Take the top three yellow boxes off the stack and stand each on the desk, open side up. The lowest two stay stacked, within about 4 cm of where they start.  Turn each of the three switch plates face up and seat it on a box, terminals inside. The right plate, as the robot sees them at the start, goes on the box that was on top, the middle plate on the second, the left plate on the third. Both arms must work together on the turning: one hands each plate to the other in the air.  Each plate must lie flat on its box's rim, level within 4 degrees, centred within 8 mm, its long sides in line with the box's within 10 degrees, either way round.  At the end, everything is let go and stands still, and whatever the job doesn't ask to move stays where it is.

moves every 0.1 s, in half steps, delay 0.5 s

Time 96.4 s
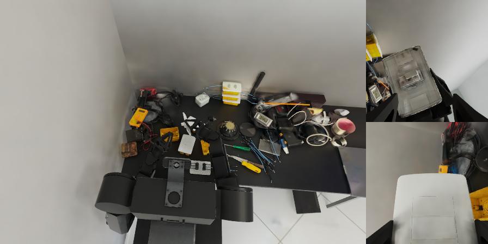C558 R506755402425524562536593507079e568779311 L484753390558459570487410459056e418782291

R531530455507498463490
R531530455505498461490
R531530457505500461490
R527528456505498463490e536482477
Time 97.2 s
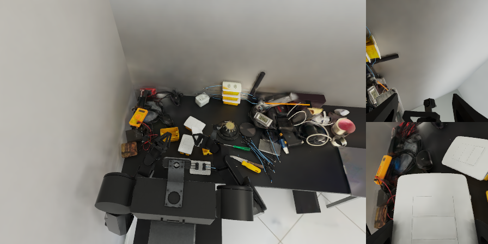C558 R521767391449552568579561512079e589771305 L482752390558459570487410458056e417782290

R527530458503498466490
R516526469498498480490
R512522477501498484490
R519522482502500480490
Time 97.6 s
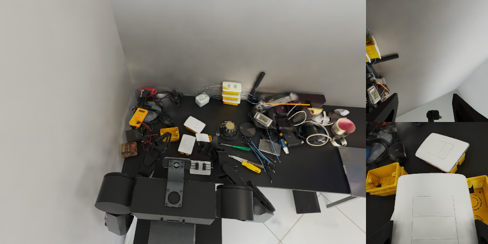C558 R528773384467561572593536513079e596767302 L482752390558459571487410458056e417782290

R518530480498500480490
R511528493499500486490
R508526503497502492490e494506494
R509524507497502492490
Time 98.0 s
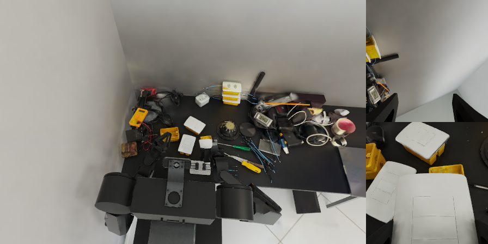C558 R533777379480564574598515514079e600764300 L482752390558459571487410458056e417782290

R506520506500502494490
R501514508
R497514510
R497510512
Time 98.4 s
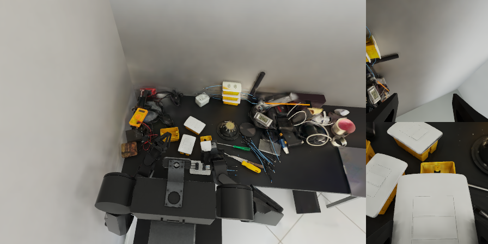C558 R535780377486564576599504514079e601763300 L482752390558459571487410458056e417782290

R499508508
R498502506
R498500504
R498500502
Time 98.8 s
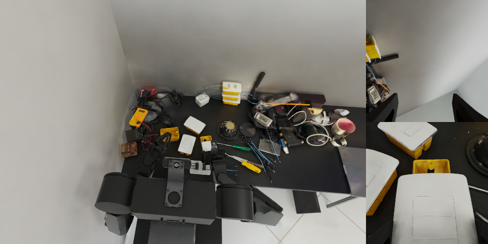C558 R537783379490565575599500513079e601763300 L482752390558459571487410458056e417782290

R498500502
hold
hold
hold
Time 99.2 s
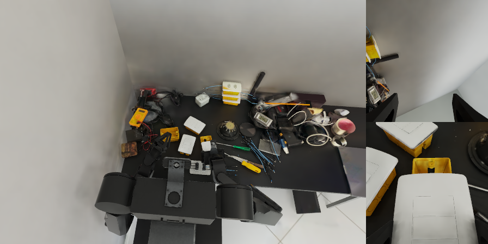C558 R537785379490565575599500513079e600763300 L482752390558459571487410458056e417782290

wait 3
R499500510
R498502520
R498502546
R497502564
R501506568
R502512556
R505514532
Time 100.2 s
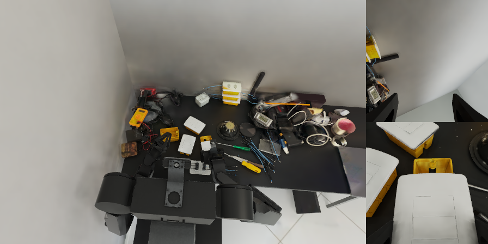C558 R536785381489566575599501514079e599764302 L482752390558459571487410458056e417782290

R503520516
R501524508
R502522504
R502520500
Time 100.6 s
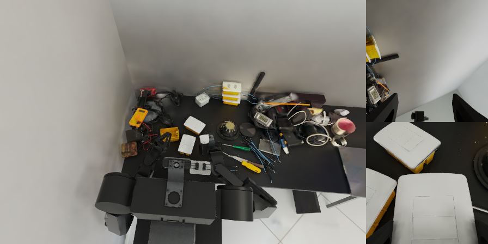C558 R535786393489565575599501514079e597765308 L482752390558459571487410458056e417782290

R500518498
R500518496
R499516492
R501512492
